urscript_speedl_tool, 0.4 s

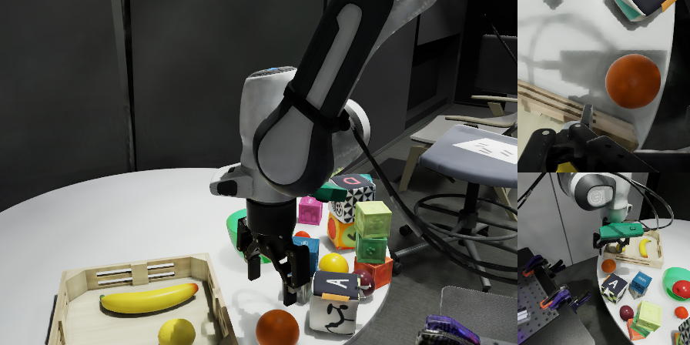R 20 457 686, 1 100 0, 61 -1 -79, 86. Camera 570, 0 35 94, 100 0 0

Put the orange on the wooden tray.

speedl(in_tool([0.007, 0.007, 0.029, 0.00, 0.00, 0.00]), a=5)
rq_move(6)
